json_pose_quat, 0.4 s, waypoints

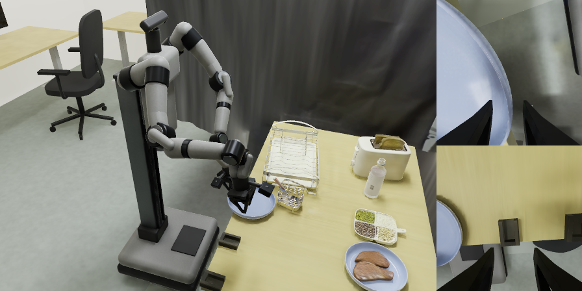R 532 -397 232, 21 -2 -98, -13 -99 -1, 39. L 411 -110 32, 22 -9 -97, -91 34 -23, 29. Base. Camera 700 -1243 1076, -25 79 -56, 95 30 0
{"right": {"position": [0.532, -0.397, 0.232], "rotation": [0.003, 0.993, -0.063, 0.104], "gripper": 0.039}, "left": {"position": [0.411, -0.110, 0.032], "rotation": [0.064, -0.564, 0.818, -0.098], "gripper": 0.029}, "base": [0.000, 0.000, 0.000]}

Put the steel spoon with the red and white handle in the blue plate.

{"right": {"position": [0.537, -0.374, 0.236], "rotation": [0.020, 0.991, -0.012, 0.132]}, "left": {"position": [0.391, -0.121, 0.066], "rotation": [0.039, -0.556, 0.823, -0.106], "gripper": 0.030}}
